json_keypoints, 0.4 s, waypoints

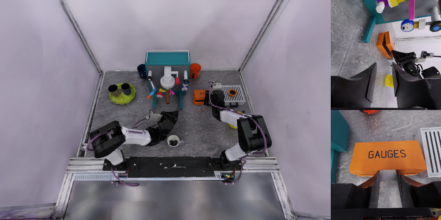R 412 -250 87, 88 0 -47, 0 -100 0, 36. L 271 -19 131, 94 -24 -26, 17 -33 93, 32. Camera -171 29 951, 50 1 -87, 0 -100 -1
{"right": {"points": [306.4, -249.8, 143.6, 412.3, -221.7, 87.2, 412.3, -277.7, 87.1]}, "left": {"points": [158.7, 9.2, 162.2, 275.5, -27.8, 154.8, 266.5, -10.8, 107.0]}}

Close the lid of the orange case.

{"right": {"points": [294.5, -246.4, 112.3, 404.6, -221.8, 64.3, 404.4, -272.7, 64.6]}, "left": {"points": [158.8, 9.1, 162.3, 275.6, -28.1, 155.2, 266.5, -10.7, 106.7]}}
